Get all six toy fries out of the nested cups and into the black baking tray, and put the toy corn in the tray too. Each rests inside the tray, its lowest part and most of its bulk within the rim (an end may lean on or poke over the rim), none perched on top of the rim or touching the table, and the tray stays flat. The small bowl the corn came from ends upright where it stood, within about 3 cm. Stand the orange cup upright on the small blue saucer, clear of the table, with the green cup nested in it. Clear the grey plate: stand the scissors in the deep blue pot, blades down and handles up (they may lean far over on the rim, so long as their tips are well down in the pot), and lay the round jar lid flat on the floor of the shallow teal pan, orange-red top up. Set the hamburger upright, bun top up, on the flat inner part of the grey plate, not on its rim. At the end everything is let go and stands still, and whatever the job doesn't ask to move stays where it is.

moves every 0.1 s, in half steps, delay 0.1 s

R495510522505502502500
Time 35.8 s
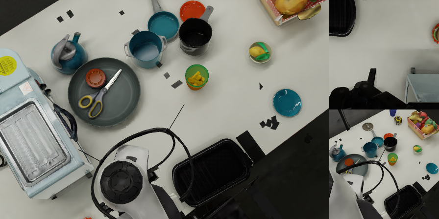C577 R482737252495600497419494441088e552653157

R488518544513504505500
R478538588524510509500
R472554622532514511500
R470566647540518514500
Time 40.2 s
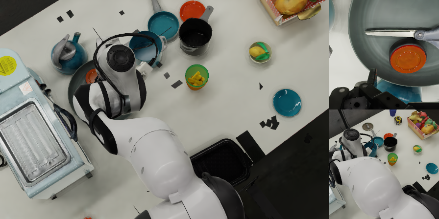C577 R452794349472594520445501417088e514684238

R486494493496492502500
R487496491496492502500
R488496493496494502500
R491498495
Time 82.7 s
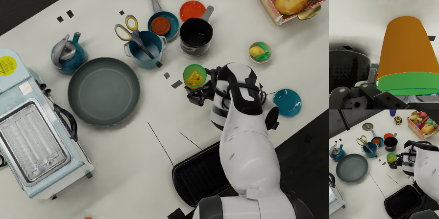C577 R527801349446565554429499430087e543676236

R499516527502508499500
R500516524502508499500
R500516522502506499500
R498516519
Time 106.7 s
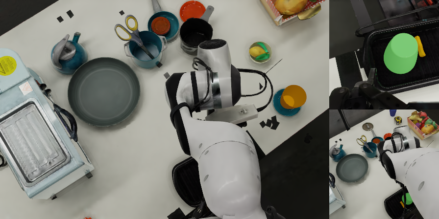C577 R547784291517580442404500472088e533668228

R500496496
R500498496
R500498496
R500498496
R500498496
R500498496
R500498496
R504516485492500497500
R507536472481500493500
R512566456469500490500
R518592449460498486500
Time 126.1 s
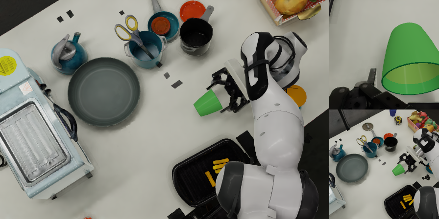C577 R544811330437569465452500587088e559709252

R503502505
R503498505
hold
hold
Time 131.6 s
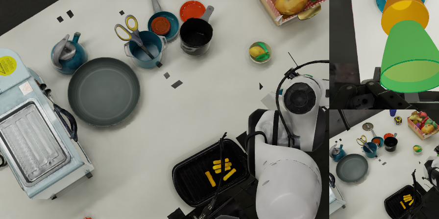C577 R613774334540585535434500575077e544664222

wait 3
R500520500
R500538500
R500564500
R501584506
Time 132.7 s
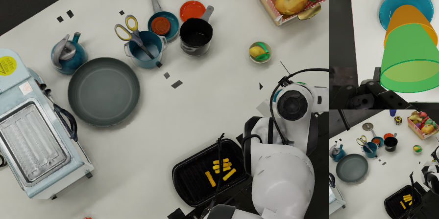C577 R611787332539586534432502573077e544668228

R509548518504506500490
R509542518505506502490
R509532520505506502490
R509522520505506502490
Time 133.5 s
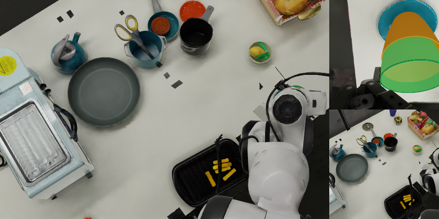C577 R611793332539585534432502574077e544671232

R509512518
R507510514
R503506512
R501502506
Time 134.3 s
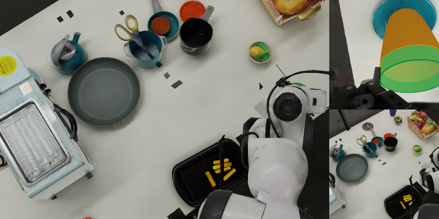C577 R613795335540585535434500575077e545674234

R497496495
R497496495
R497496495
R497498495
R497496495
R497496495500498500514
R497496495500498500510
R497498495500498500510
R497500495499498498506
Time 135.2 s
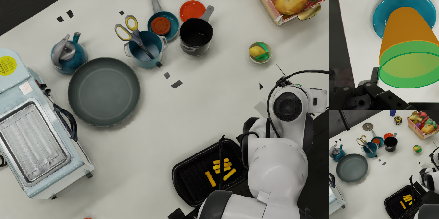C577 R613795335540585535434499575085e545674234

R497500495
R497500495
hold
hold
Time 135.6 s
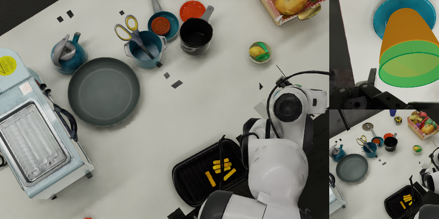C577 R612795334539585535434499575087e544674234

hold
hold
hold
hold
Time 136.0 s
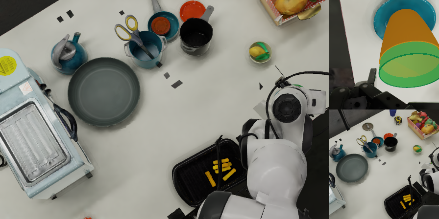C577 R612795334540585535434500575087e544673234

hold
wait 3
R494482496
R486462489
R471436496504514514500
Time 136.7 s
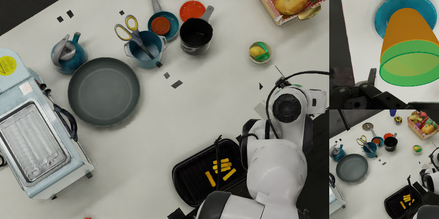C577 R612794334540584536433500574087e544673233

R457420503507526528500
R449438533509550551500
R446462563514568571500
R452486589511582579500
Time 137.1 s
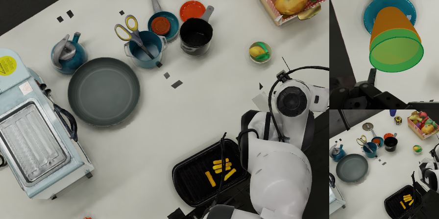C577 R607785335533588534445489583087e545668228

R459504608508588582500
R460518621502592583500
R460528630497594583500
R462532633491592579500
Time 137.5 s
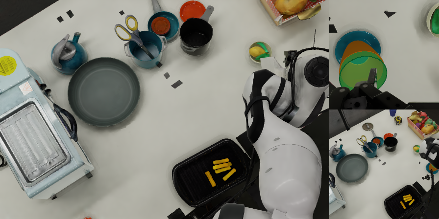C577 R600781346510595529493472596087e550671230

R462534633486590578500
R466532625483580568500
R470528614483572561500
R475526596486556549500
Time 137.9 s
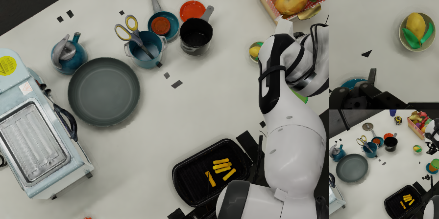C577 R594783359488597523541484590087e555683240

R479522581488544541500
R485518561494528529500
R488514544497516521500
R489510532499510516500
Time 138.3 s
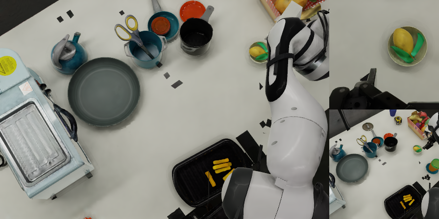C577 R592784368478595520560497580087e559695246

R487508524500508513500
R487506519502506513500
R485508516502506513500
R492506515502504510500
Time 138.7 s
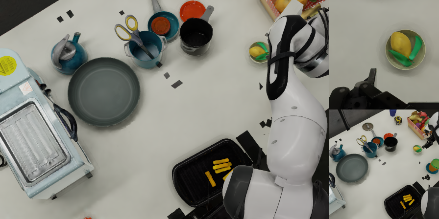C577 R592785369476595520562499579087e561699248

R496500515503502505500
R499492512
R499490507
R497492504
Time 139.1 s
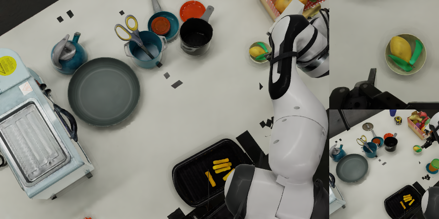C577 R591786371473594521563501578087e562702248

R497496499
hold
R500502496
R500502496
R500502496
R500502496
R500502496
R500502496
R500502496
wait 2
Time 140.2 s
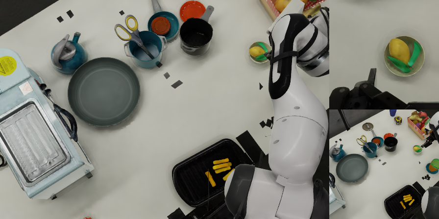C577 R591786371473594521563500578087e562702249

hold
hold
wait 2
R495516503500500500479
R488534508501500502479
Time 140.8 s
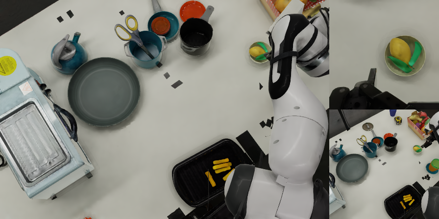C577 R591786371473594521563501578086e562702249

R480564514504500503482
R474586524506500504491
R474592528506500504500
R478586528506498504500
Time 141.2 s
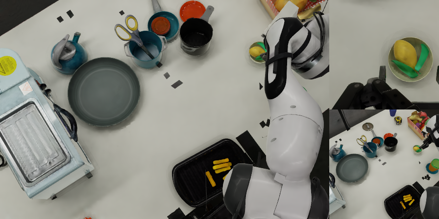C577 R588793371472594521563502578066e561704250

R482570528506498504500
R486554531506498504500
R491542533508500503500
R492536535507500501500
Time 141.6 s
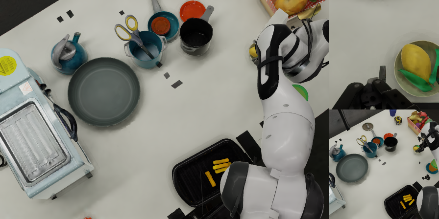C577 R584804372471594520563503578066e561709251

R496524533507500501500
R499516529507500501500
R499514525505500502500
R500512522
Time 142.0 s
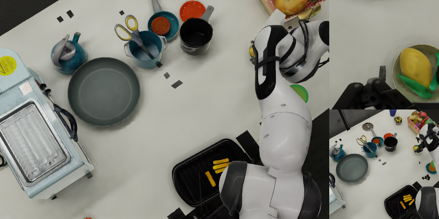C577 R584807373471593521562502578066e561711252

R499512521
R501510520
R500510518
R501508515
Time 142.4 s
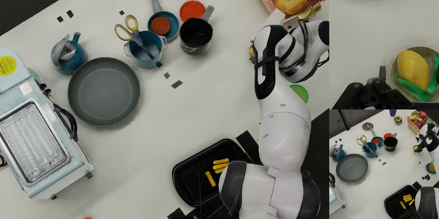C577 R584807374471593522563501578066e561713252

R502504508
R503500505
R503494501
R502492499
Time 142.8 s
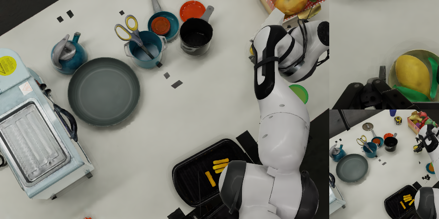C577 R584809376471593523563500578066e561716253

R502490499
R499490498
R498492496
R498494496
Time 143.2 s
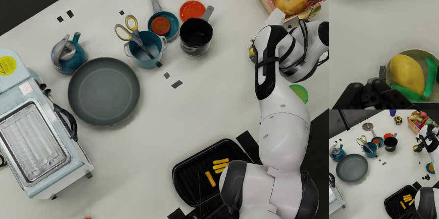C577 R584809376471593523563500578066e562716253

R498494496
R498494496
R497494495
R499496494
R499496494
R499498494
R500500496
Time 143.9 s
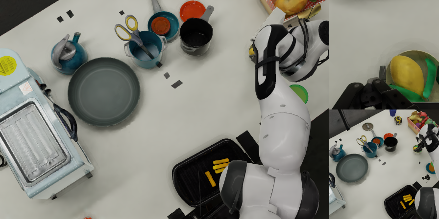C577 R584808377470593523563500578066e562716253

R500502496
R500502496
R502502495
R502502495
hold
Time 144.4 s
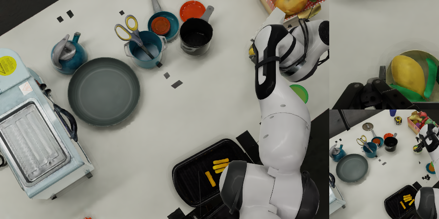C577 R584808376470593523562501578066e562716253

hold
hold
hold
hold
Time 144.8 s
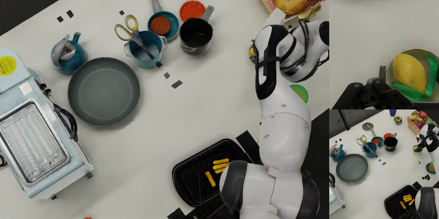C577 R584808376470593523563501578066e562715253

hold
hold
R502500504502500499460
R502500504502500499460
R502500504502500499460
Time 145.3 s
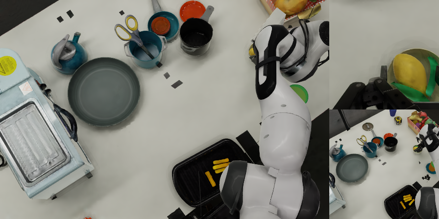C577 R584808376470593523563501578059e562715253

R498502501500498500460
R499508498500498500460
R499512498500500500463
R499510498498500501466
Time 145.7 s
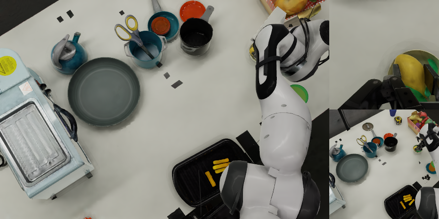C577 R584807376470593524562500578034e561714253

R499510498498500501466
R498492496498500501466
R498472496
R485442467498488496490
R471410439497478495490
R449412398496464491490
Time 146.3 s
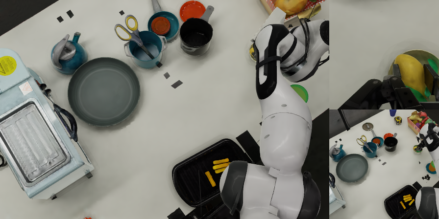C577 R583806375470593523560500580034e561711252

R429424365497454488490
R419446339497448488490
R415466326497446488490
R416480314495444489490
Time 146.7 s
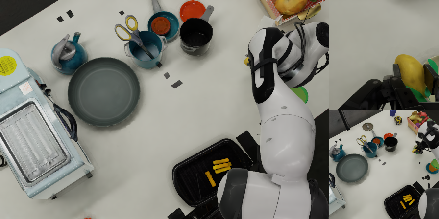C577 R575798361470594515540498592034e557693246

R420484314496444491490
R427478322498444492490
R430472330501444493490
R433470335502444495490
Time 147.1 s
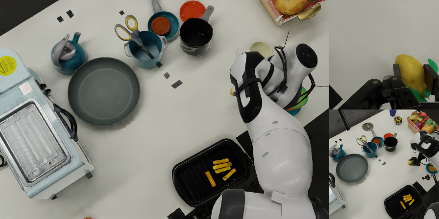C577 R562799335470595502511502599034e551676235

R432468339502444495490
R435470345503444496490
R435470349504444498490
R442470364504448498490
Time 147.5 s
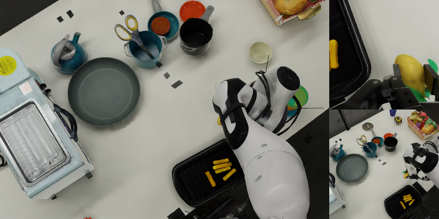C577 R550799310470595491481504598034e547665223

R449472374504452500490
R458472398504460500490
R468474418506466499490
R481474447506476499490
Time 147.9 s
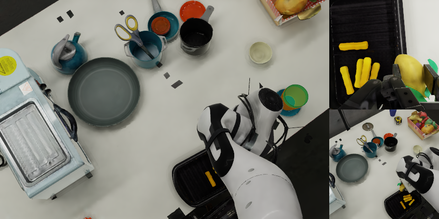C577 R540798290471594482456504590034e543658213

R489476468506482499490
R498476492508490498490
R503478507507496497490
R507478519507500497490
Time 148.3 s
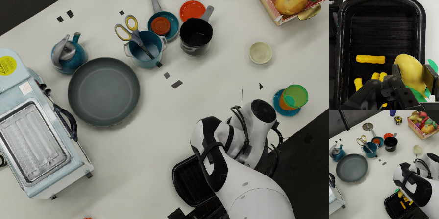C577 R537798281472594479448504585034e542656208

R509480523507500497490
R508480525507502497490
R508480525505502497490
R508482521
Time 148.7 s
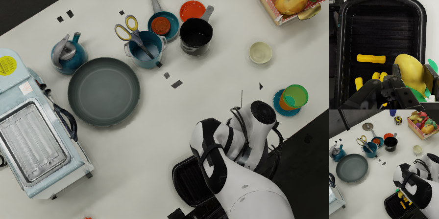C577 R537797281473594480447503585034e542655207

R505486515
R503492512
R503498507
R503502505
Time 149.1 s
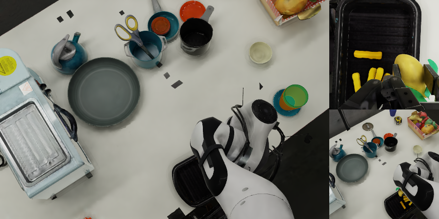C577 R538795283473595482447501585034e541655205

hold
hold
R497504499
R497504499
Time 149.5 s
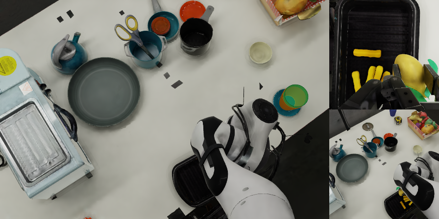C577 R538795284474595483448501585034e541655205

R499504498
hold
hold
hold
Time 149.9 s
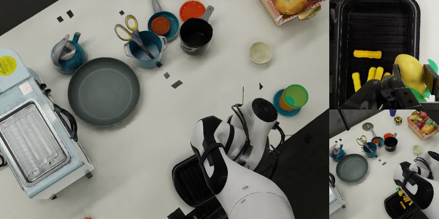C577 R538795284473595482448502586034e541655206

hold
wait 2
R491500482500492500490
R483500464501486502490
R462500425500472504490
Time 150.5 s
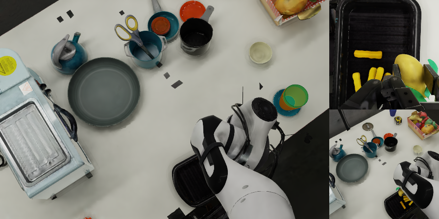C577 R538795283474594481447503585034e541655206

R446502391499460507490
R441512375500456509490
R442524375502456508490
R462542407503470507490
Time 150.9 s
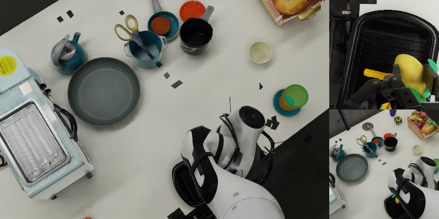C577 R530798271474593473433503575034e540654204

R481560442506482504490
R493562472508492503490
R497562488506496504490
R494556496507498506490
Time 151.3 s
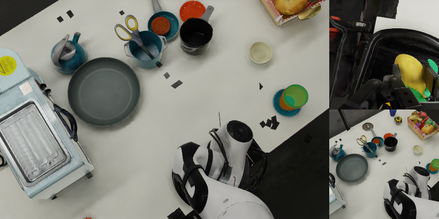C577 R528805262477592469426504567034e539654204

R491550500507500506490
R491536500506500504490
R490522502506500504490
R490510502506500504490
